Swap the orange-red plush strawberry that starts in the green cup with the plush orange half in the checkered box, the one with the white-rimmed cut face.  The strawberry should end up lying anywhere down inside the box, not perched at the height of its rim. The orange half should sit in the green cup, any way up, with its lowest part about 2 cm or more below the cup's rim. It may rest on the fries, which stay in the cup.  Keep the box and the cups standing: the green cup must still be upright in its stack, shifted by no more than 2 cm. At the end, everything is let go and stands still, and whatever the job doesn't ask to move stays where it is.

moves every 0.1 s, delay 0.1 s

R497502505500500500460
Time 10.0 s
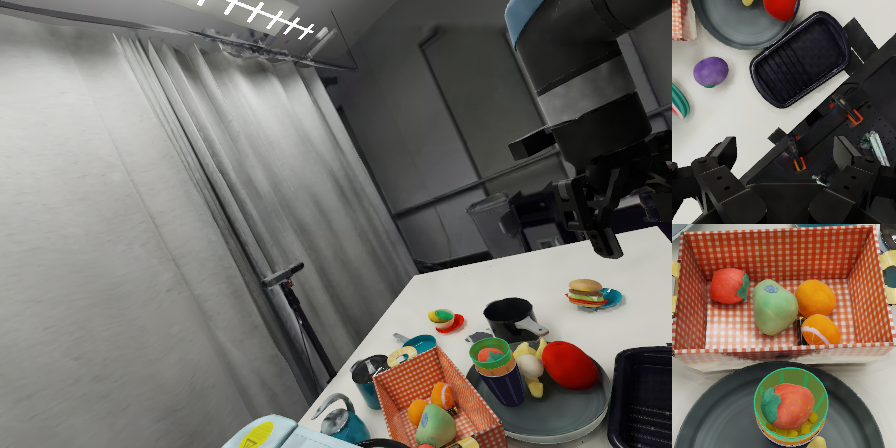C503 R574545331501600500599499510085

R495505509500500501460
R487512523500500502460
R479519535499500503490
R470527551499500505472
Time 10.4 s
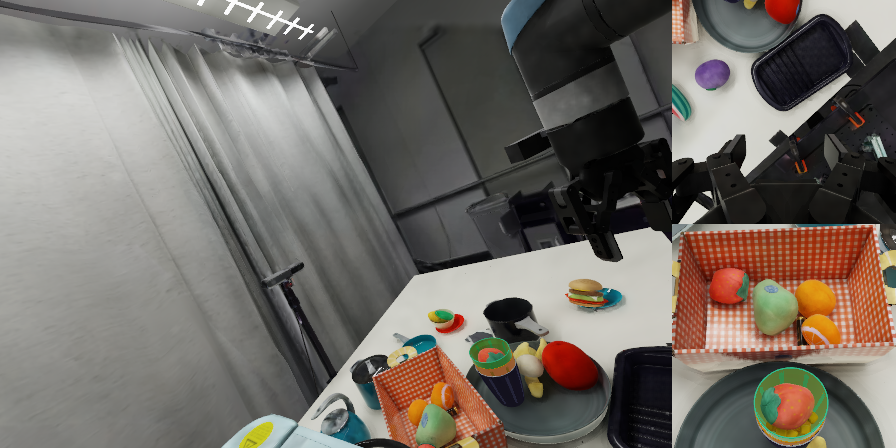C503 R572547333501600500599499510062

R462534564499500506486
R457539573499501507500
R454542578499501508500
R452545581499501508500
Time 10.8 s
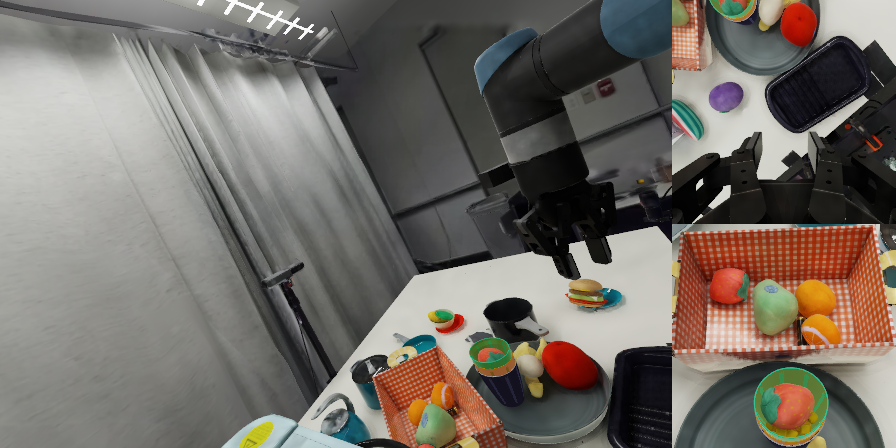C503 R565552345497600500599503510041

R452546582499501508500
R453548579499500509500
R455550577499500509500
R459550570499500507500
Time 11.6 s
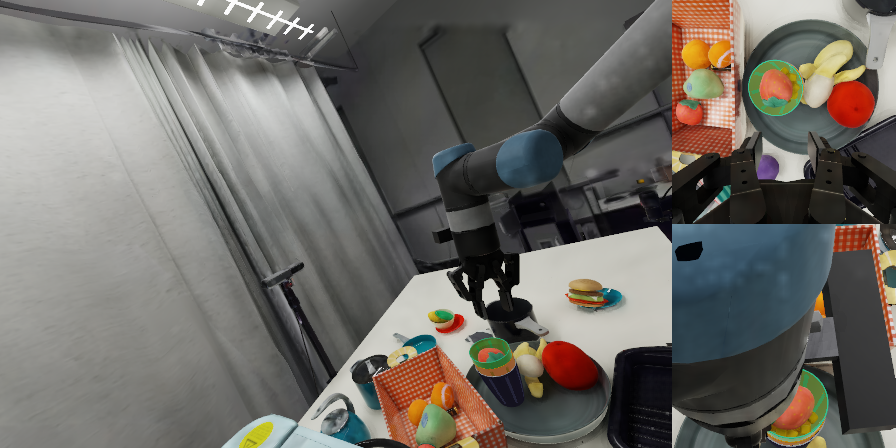C503 R544574381484599499598516509041

R482536529
R488525518
R493516510
R496509505
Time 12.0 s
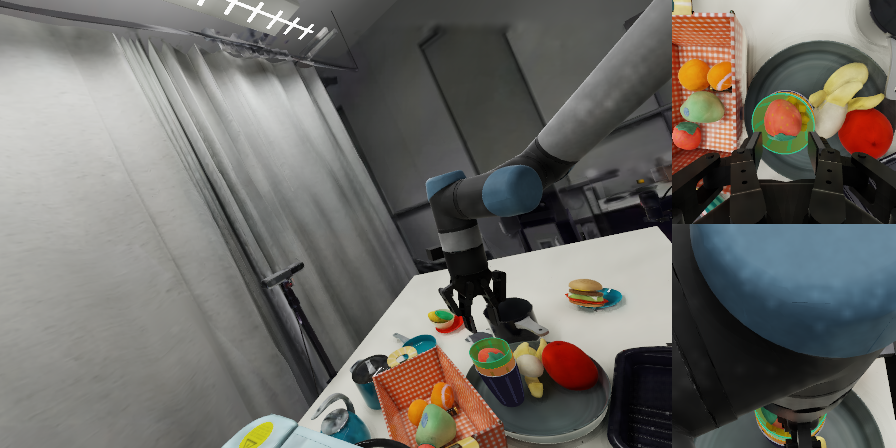C503 R539584391484599498598516509041

R498505502
R499503500
hold
hold
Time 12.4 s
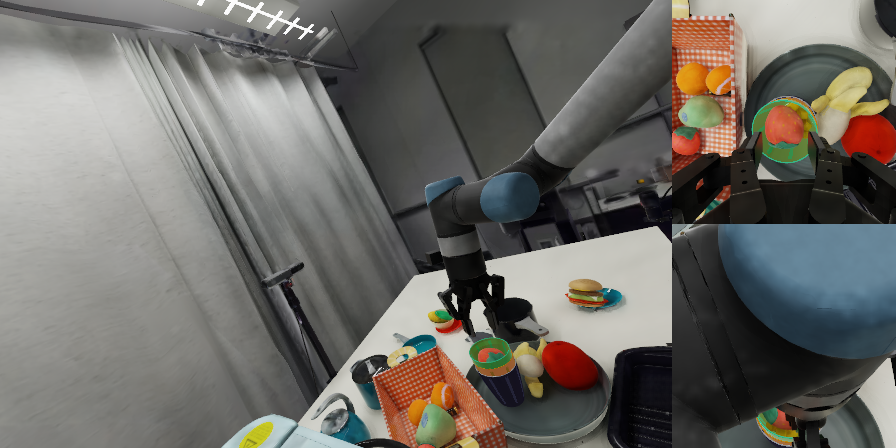C503 R538586392484599498598516509041

hold
R501499499
R501499499
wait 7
R498506498
R496513497
R494520496
R493527496
R493528496
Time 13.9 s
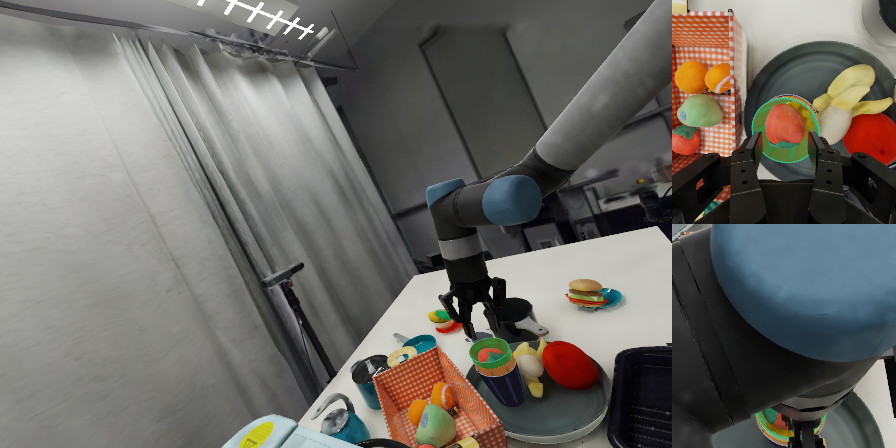C503 R538588391484599498598517509041

R494527497
R495525498
R496523499
R496521499
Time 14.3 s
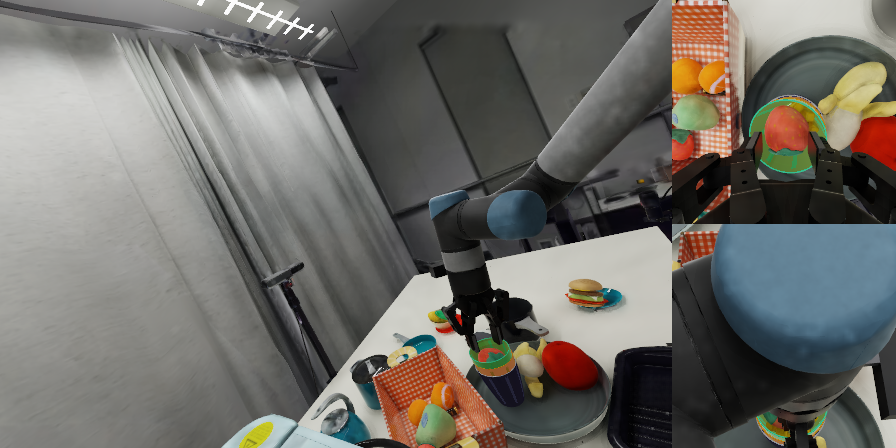C503 R537593390483599498598517509041

R497519500
R497515500
R498511500
R498508500
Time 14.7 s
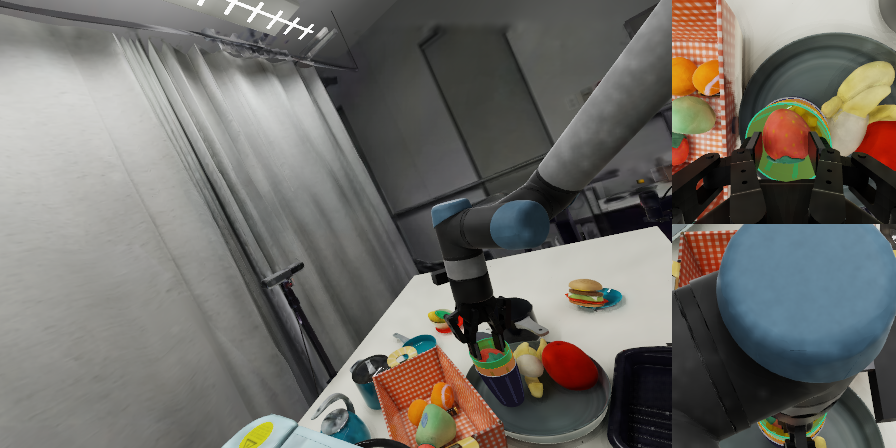C503 R536598390483599498598517509041

R499506499
R499505499
R499504499
R500504499
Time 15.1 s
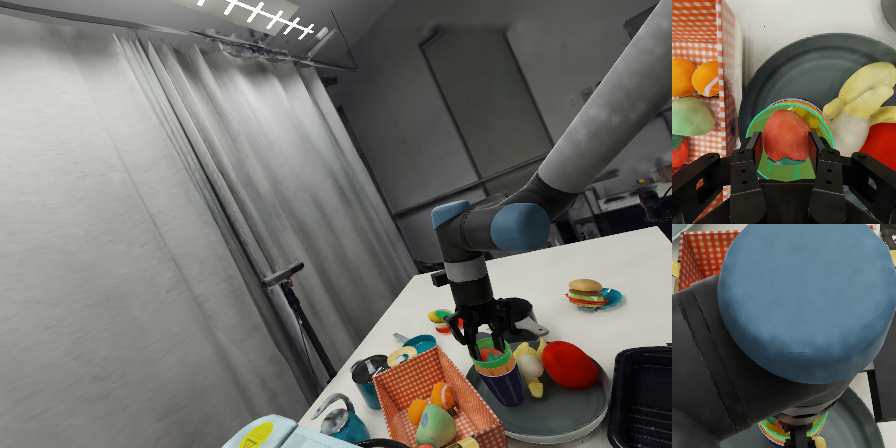C503 R536598390483599499598517509041

R500504499
R500504499
R500504499
R500504499
R500504499
R500504499
R500504499
R500505499499500499494
R500506499499500499494
R500506499499500499494
R500506499
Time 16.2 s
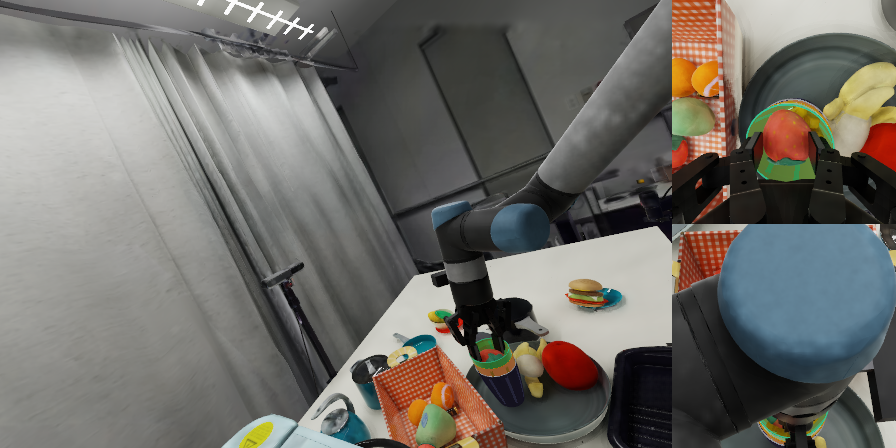C503 R536599390483599499598517509038

R499504499
R499503499
R499503499
R499502500
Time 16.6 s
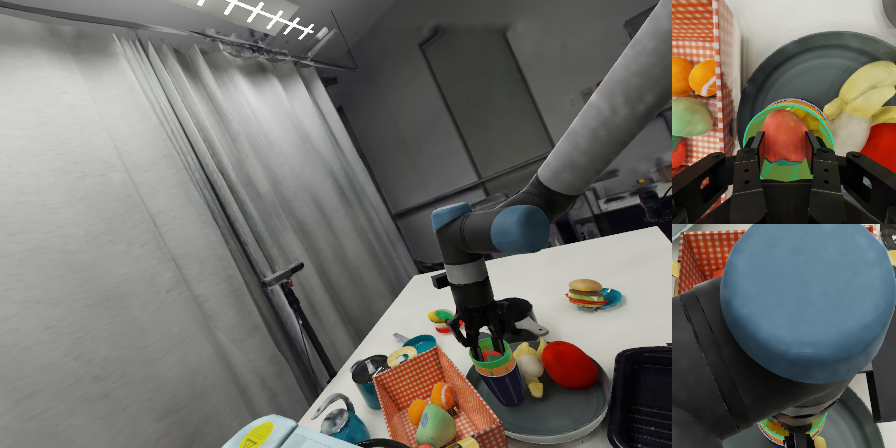C503 R536599390484599498598516509035

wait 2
R500496500
R500491500
R500483500
R500474500
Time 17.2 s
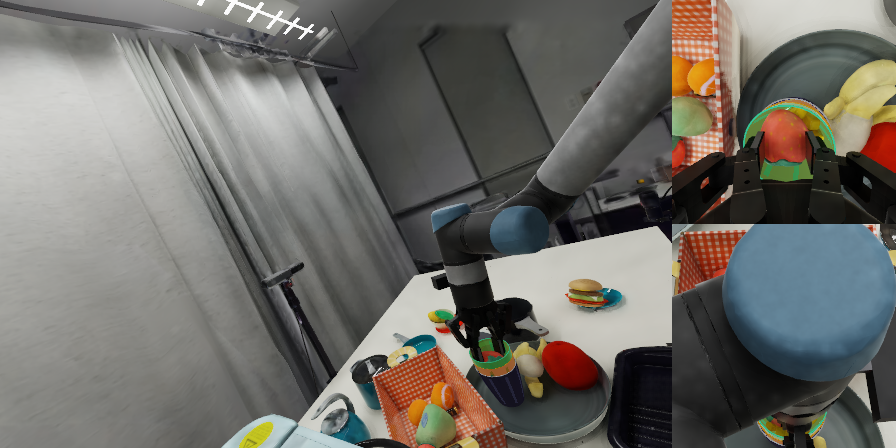C503 R536600390484599498598516509035

R499457501
R498443501
R490440496501507499500
R483441491501513498500
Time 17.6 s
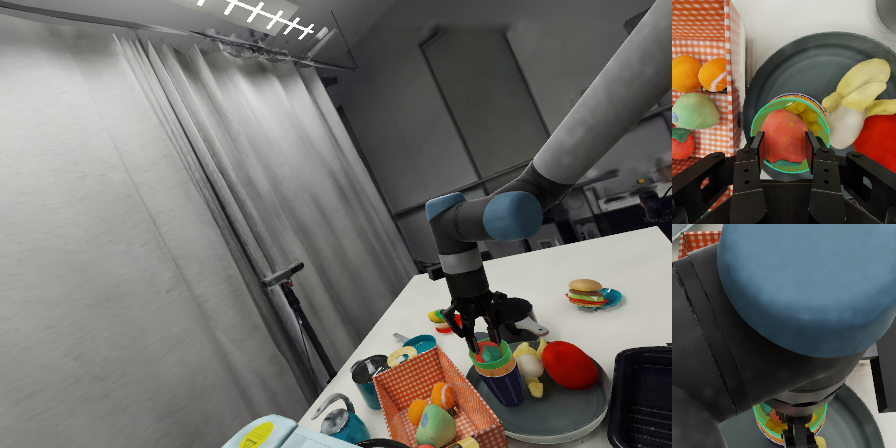C503 R536594390485599497598516509035

R472457484500525496500
R463473478499535495500
R455487473499543494500
R450498470498548493500
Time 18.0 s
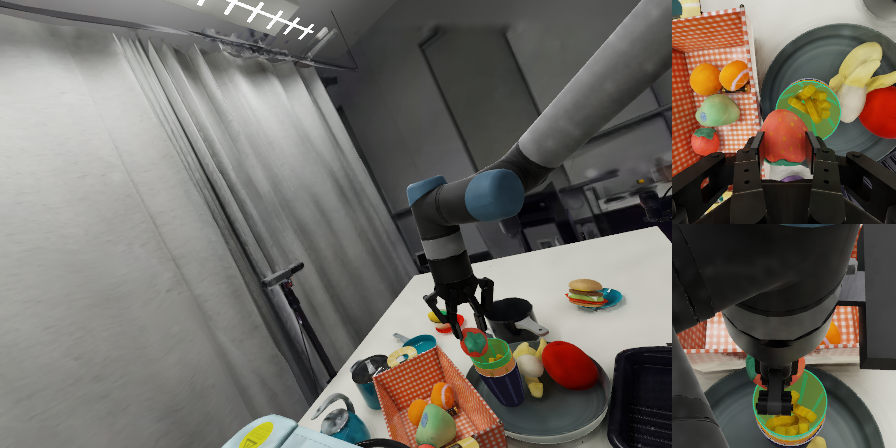C503 R530582386488599499599512491035

R447505468498550493500
R445509467498551492500
R448510468498548493500
R451510470498545493500
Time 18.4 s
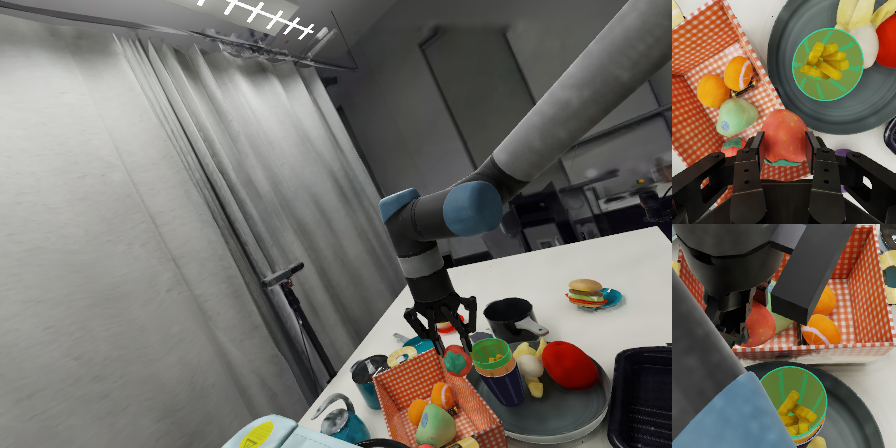C503 R518583379494600500588506452035

R461508476499535495500
R469506482499527496500
R480503489500518497500
R488501494500511498500
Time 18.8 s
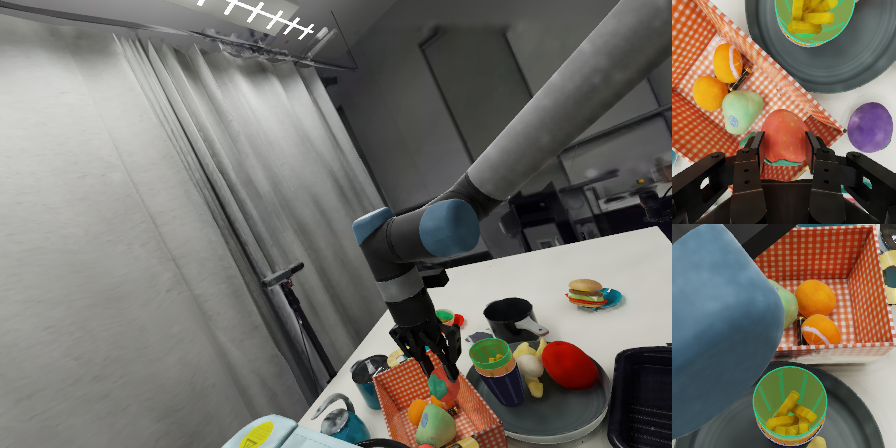C503 R508586372499600500568501427035

R493499498500506499500
R496498500
R498498501
R499498501
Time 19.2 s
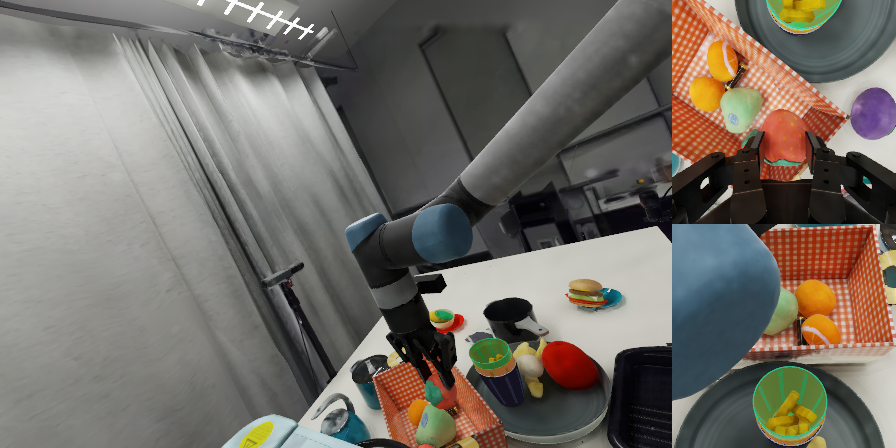C503 R505586371501600500563499422035

R499498501
R499498501
hold
hold
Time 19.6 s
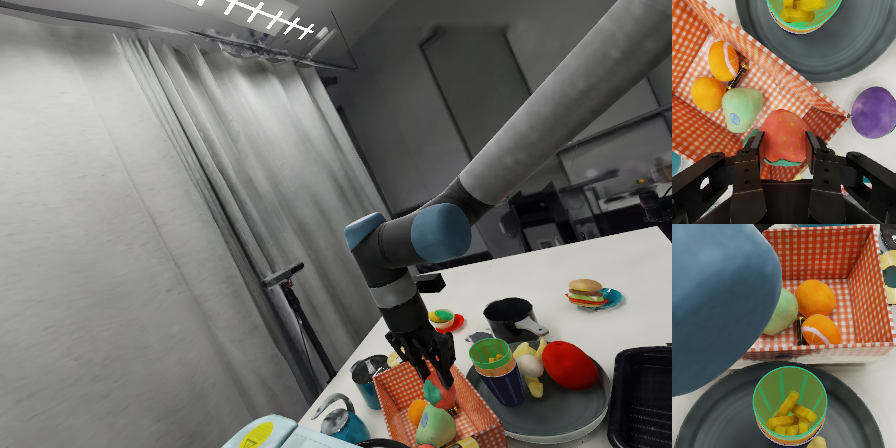C503 R505586371500600500563500422035

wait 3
R501506500
R501512500
R501530500
R501546500
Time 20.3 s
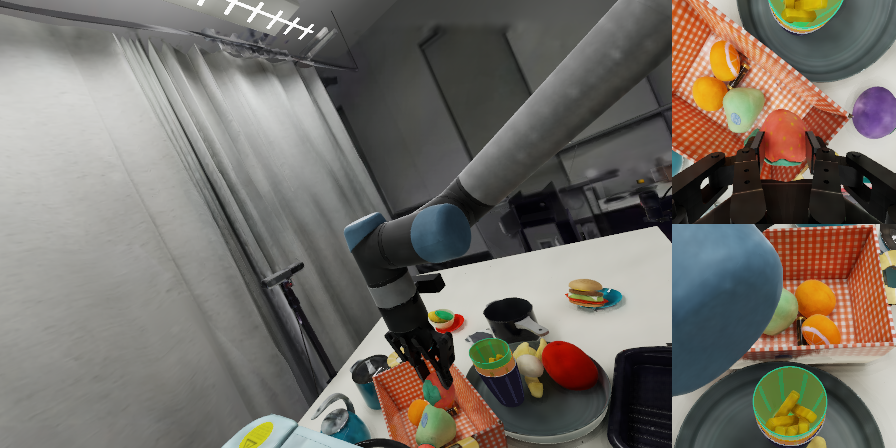C503 R505586371500600500563500422035

R501558499
R501564499
R501560499
R501553499
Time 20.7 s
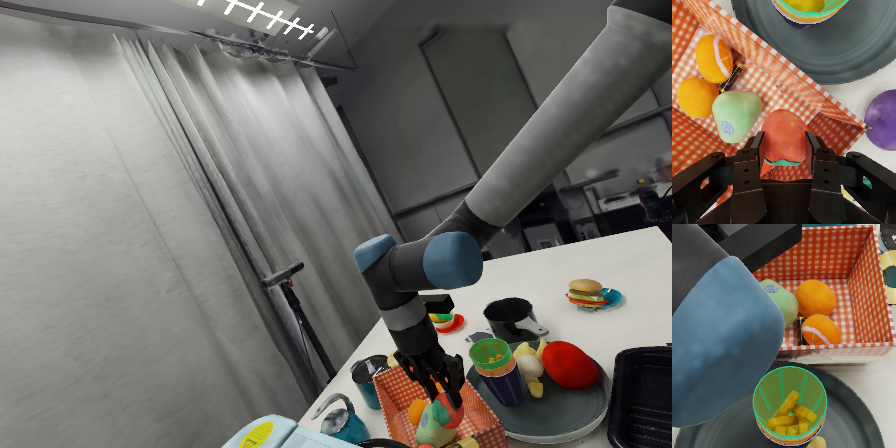C503 R505596372500600500563500422035

R502544499
R502536499
R502525498
R502517498
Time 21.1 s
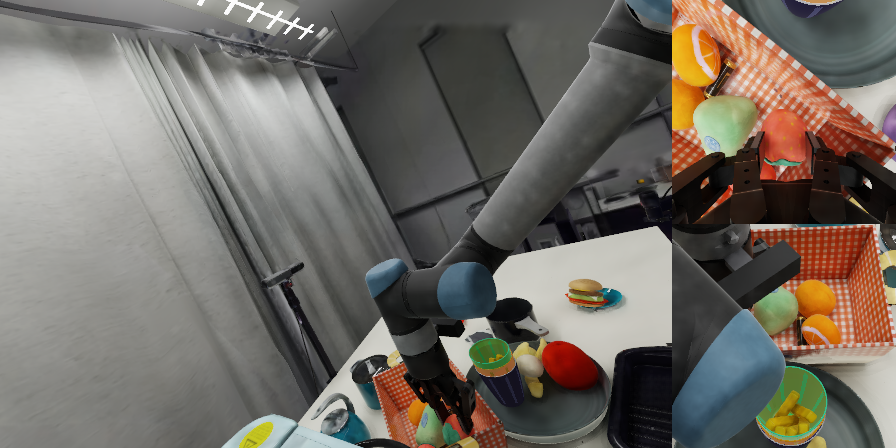C503 R505609372500600500563500422035

R502510499500500500525
R501506499500500500525
R501504499500500500525
R501504499500500500524
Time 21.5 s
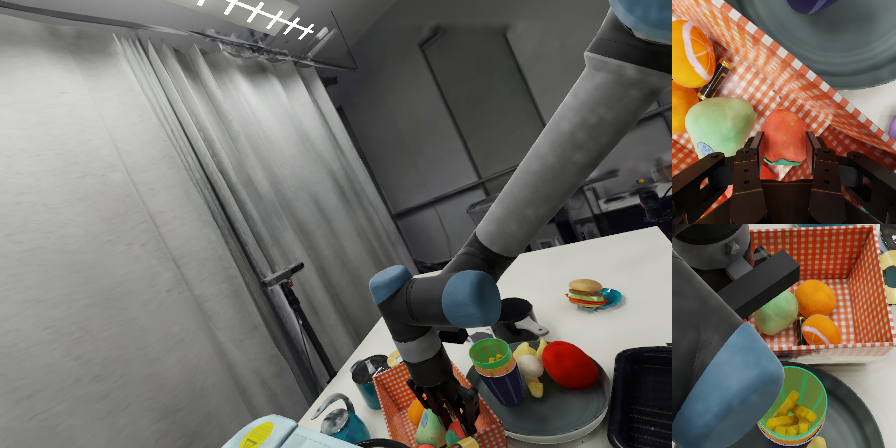C503 R505612372500600500563500422043

R501503499500500500509
R501502499
hold
hold
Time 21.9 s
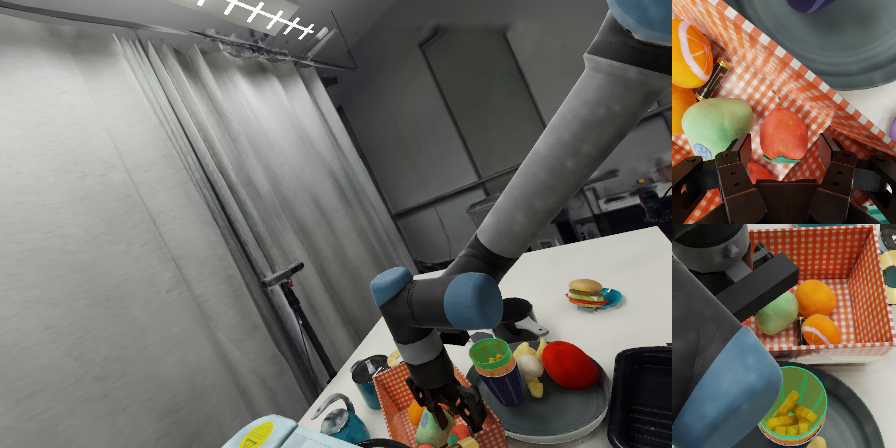C503 R505612371500600500563500422060

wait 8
R500494501
R500489502
R500473506
R500459510
R500450525500503500500
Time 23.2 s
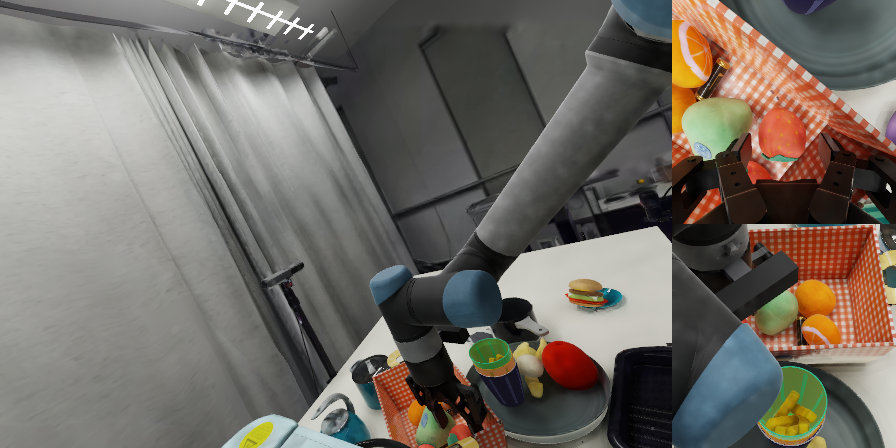C503 R505611371500600500563500422060

R500446539500507500500
R500457558500512500500
R500468573500517500500
R500481576500519501500
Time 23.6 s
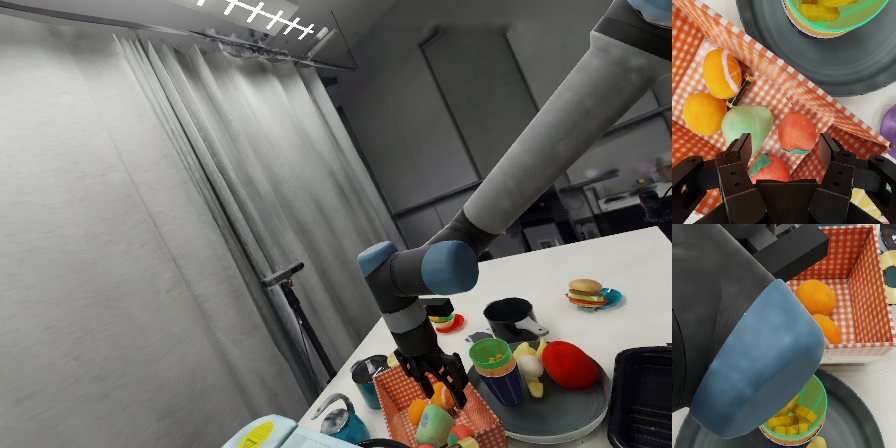C503 R505599379501600499559499419060

R501490575500520500500
R501499559500516500500
R501505544500511500500
R501507528500507500500
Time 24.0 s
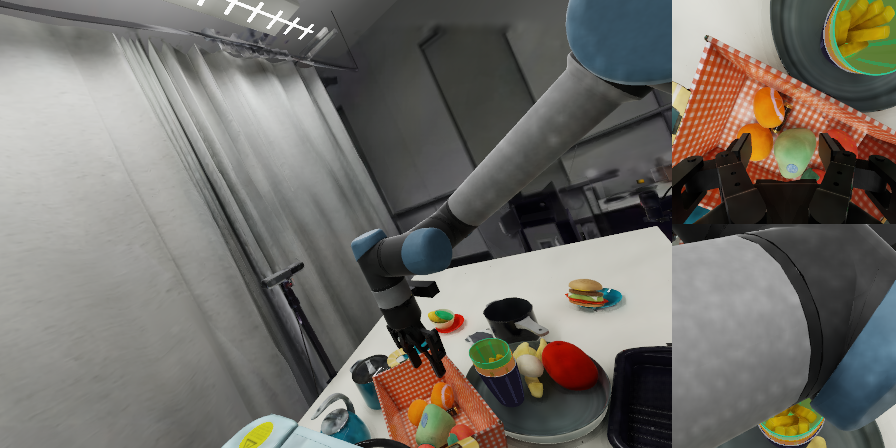C503 R505596395500600499548499412060

R500506517500504500500
R500504509
R500503505
R500502503
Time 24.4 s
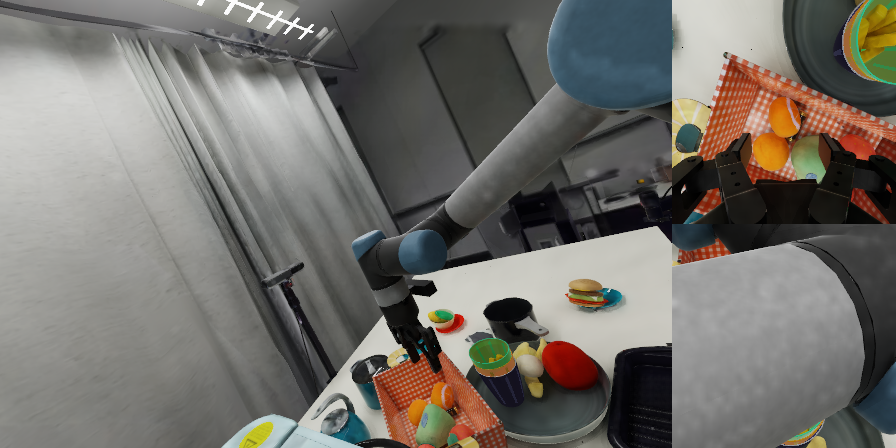C503 R506597401500600500543499410060

R501501502
R501501502
hold
hold
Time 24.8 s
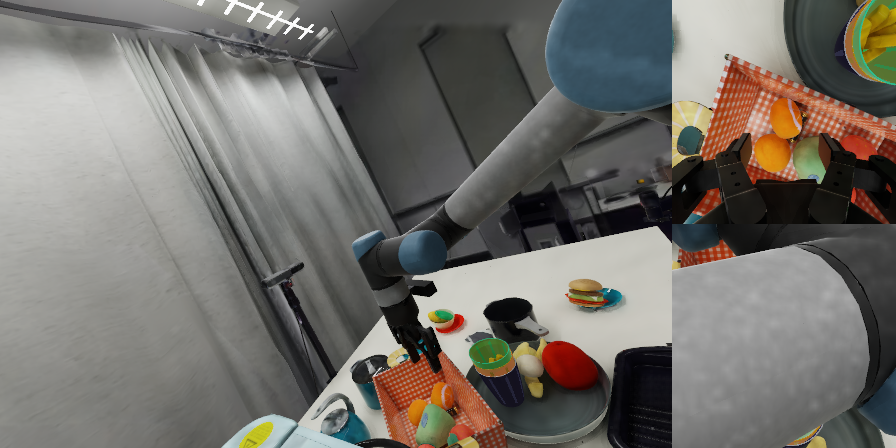C503 R506598402500600499542499409060

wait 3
R500506499
R501513499
R502529498
R502543498
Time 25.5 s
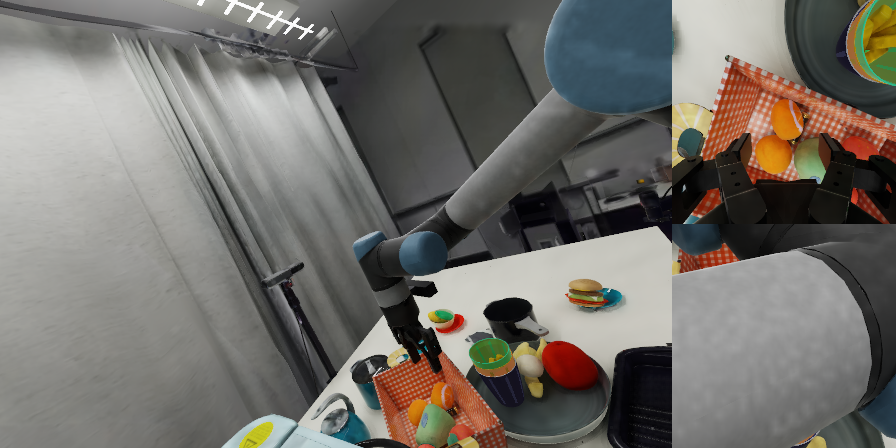C503 R506599402500600500542500409060

R502548498
R502548498
R502542498
R502536498
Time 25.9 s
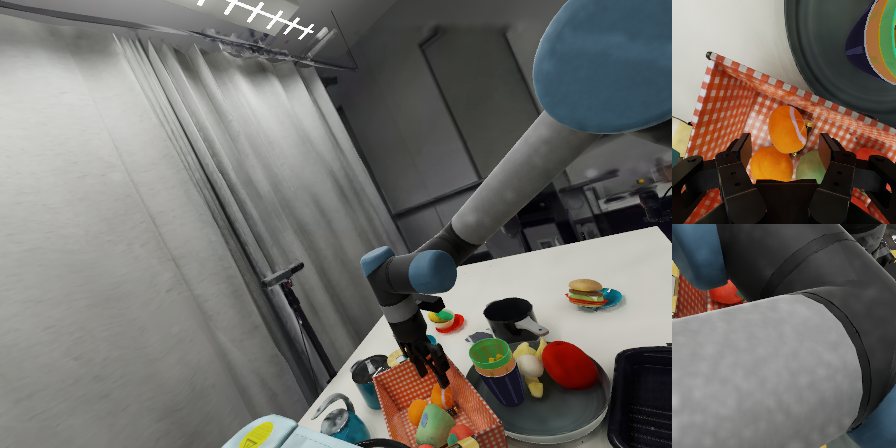C503 R506609402500600500542500409060

R502526498
R501517498
R501510498500499500460
R501506498500499500460
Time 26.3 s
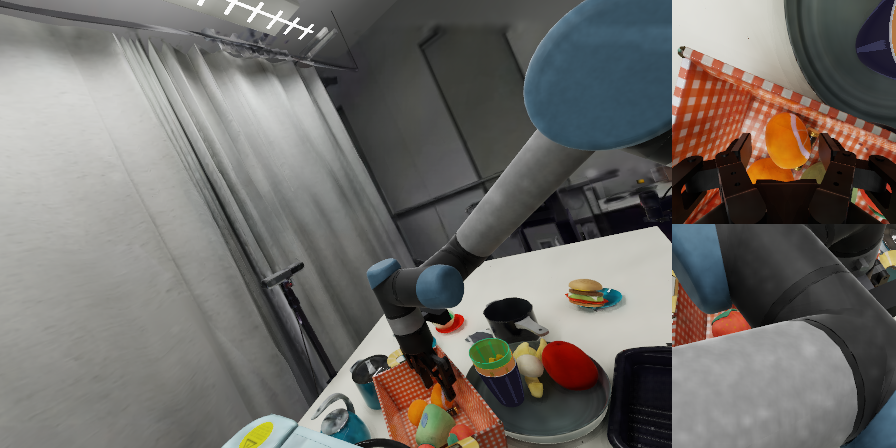C503 R506615402500600500542500409060

R501504498500499500460
R501503498500500500460
R501502498500500500460
R501502498500500500470
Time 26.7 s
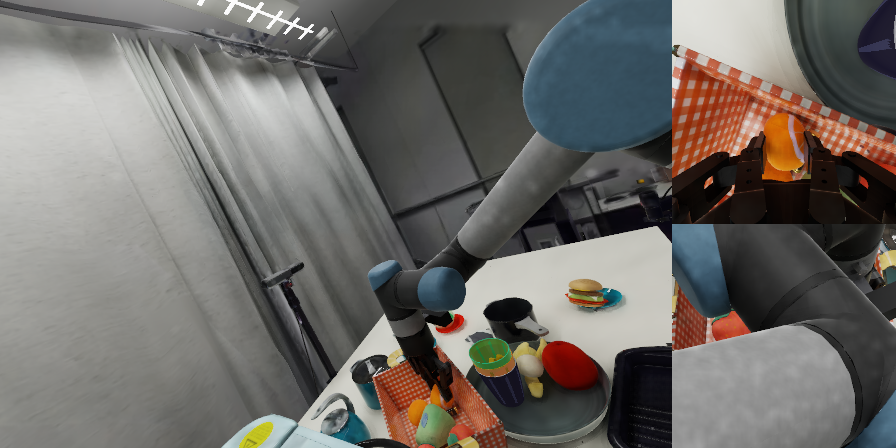C503 R506616402500600500542500409030

R500501499500500500470
R500500499500500500470
hold
hold
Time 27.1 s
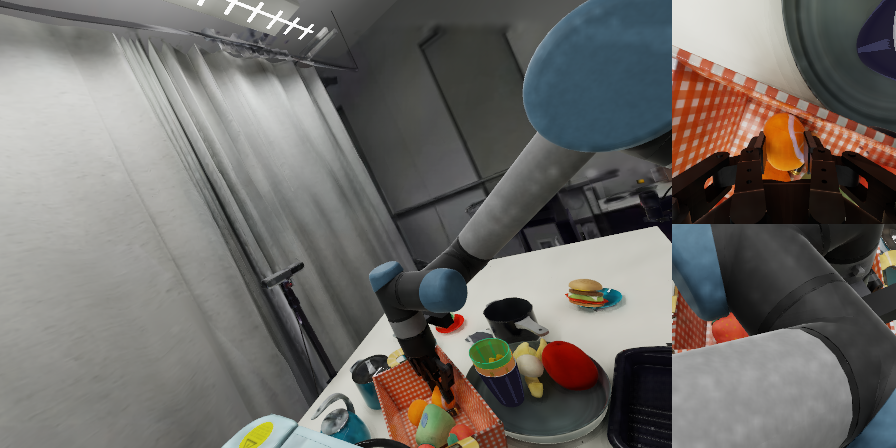C503 R506617402500600500542500409030

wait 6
R500492500
R500485501
R499467501
R499450501
R499429501
R499413501
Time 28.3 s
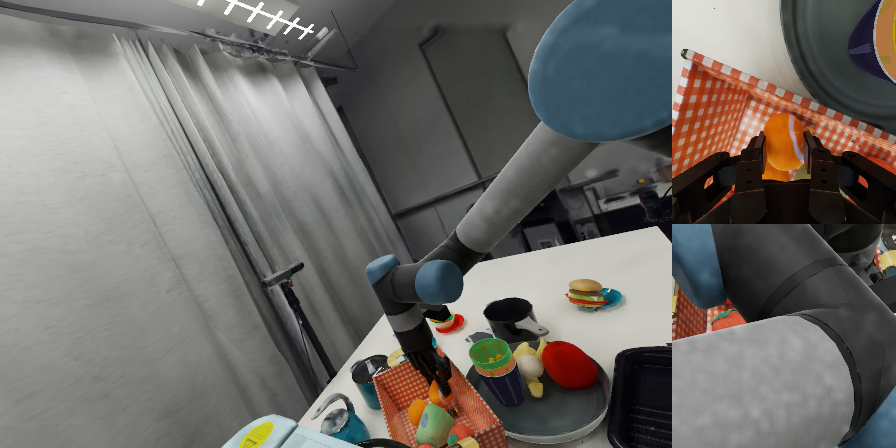C503 R507611401500600499542499409030

R513408497
R526408492
R550429484
R570450478
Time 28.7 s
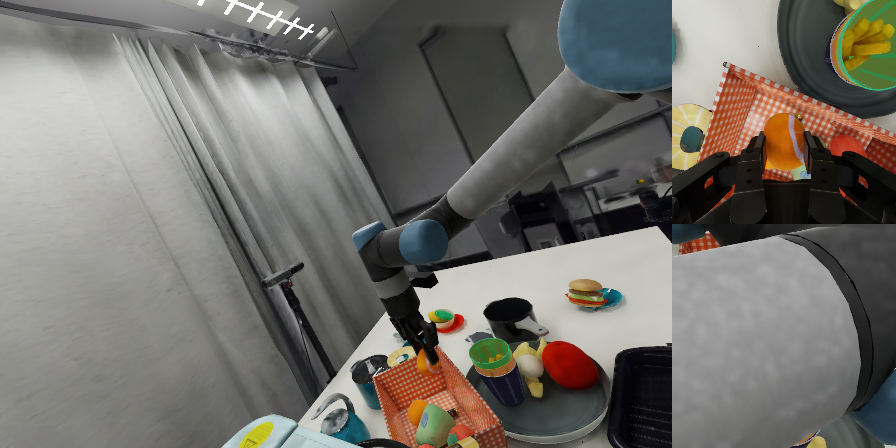C503 R509591400500600499542499409030

R578473475
R580490474
R566501478
R552507483
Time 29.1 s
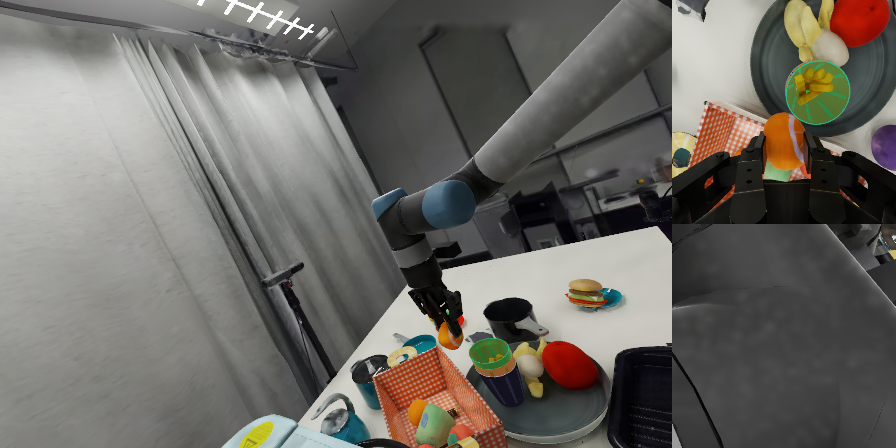C503 R526582394500600500542500409030

R534507489
R520505494
R511503497
R506501500
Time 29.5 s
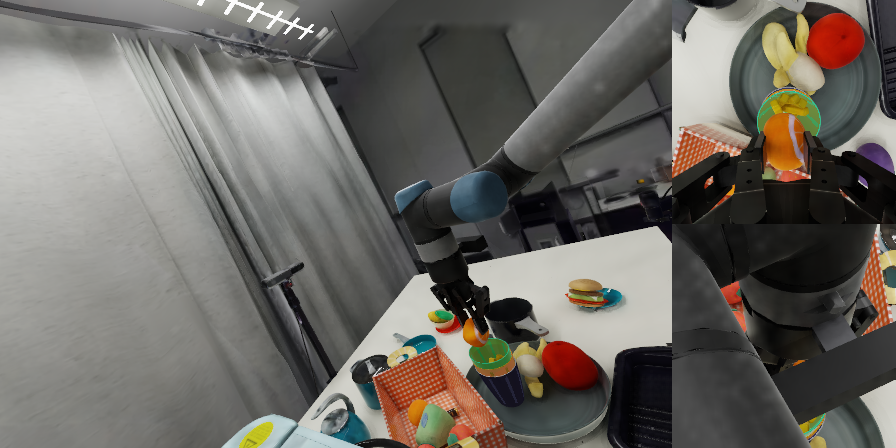C503 R535583391500600500542500409030

R503500501
R502500501
hold
hold
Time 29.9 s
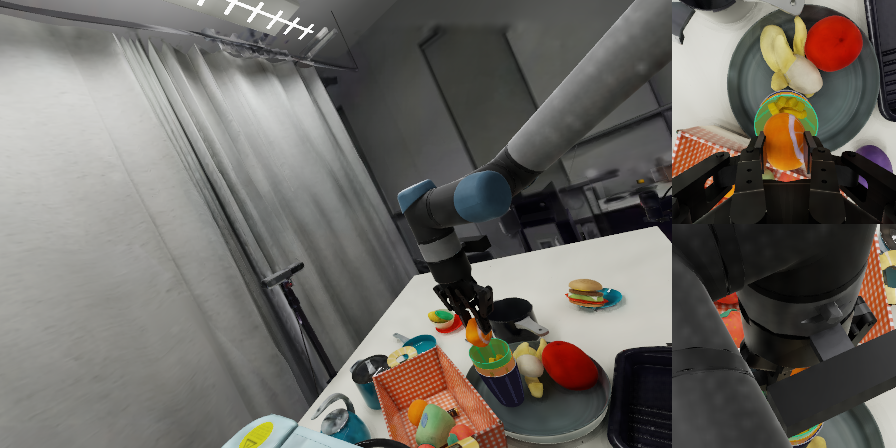C503 R536584391500600500542500409030

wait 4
R500505499
R500510499
R500519498
R500526498
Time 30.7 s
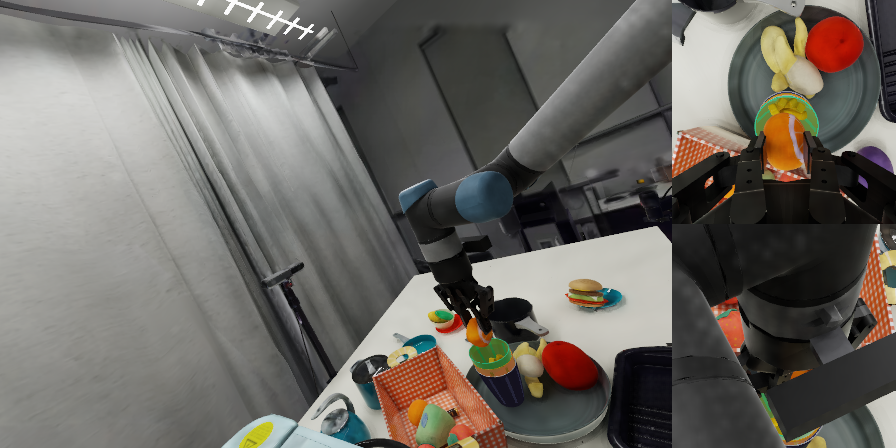C503 R537584391500600500542500409030

R500530498
R500532498
R500531499
R500528499
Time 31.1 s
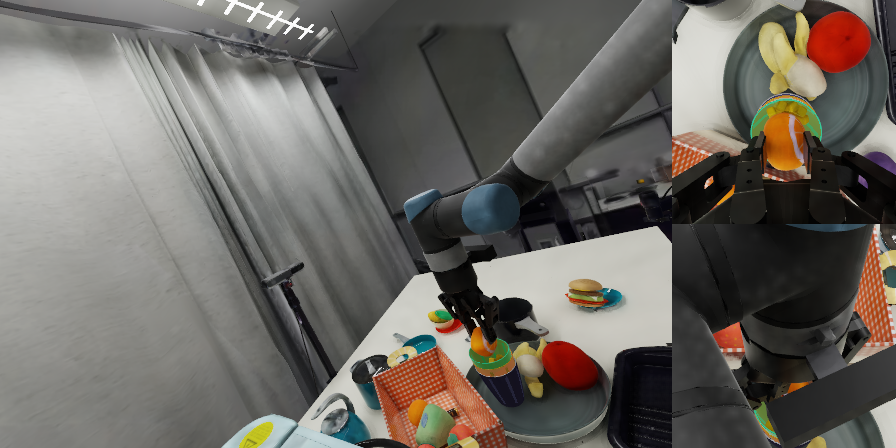C503 R537590391500600501542501409030

R500522499
R500515499
R500510499
R500507499
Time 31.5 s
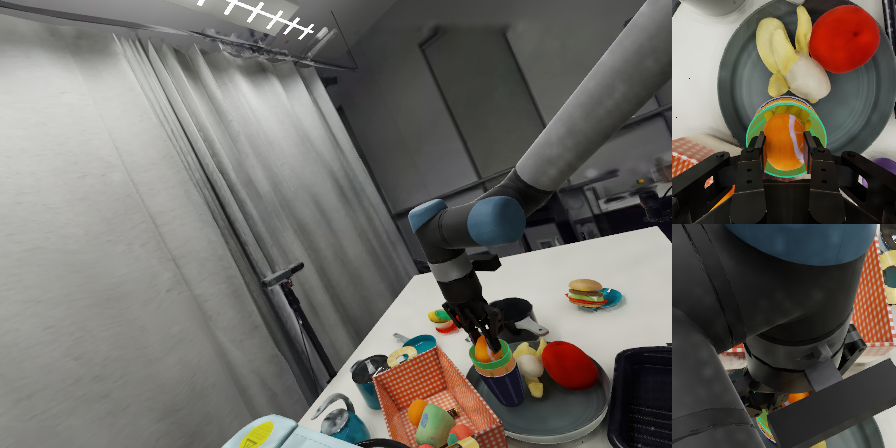C503 R537595391500600501542501409030

R500506499
R500505499
R500504499
R500503499
